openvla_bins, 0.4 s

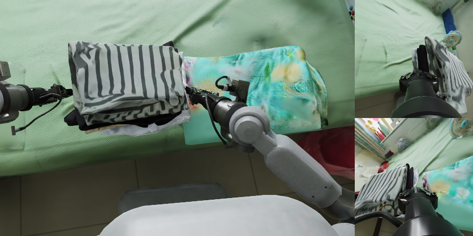R 31 -94 959, -48 -38 79, 84 5 54, 9. L -319 -78 953, 44 -14 89, 85 -26 -46, 10. Camera 1152, 0 -29 -96

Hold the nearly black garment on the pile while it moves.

173 121 127 128 129 128 0 172 122 127 128 128 128 0
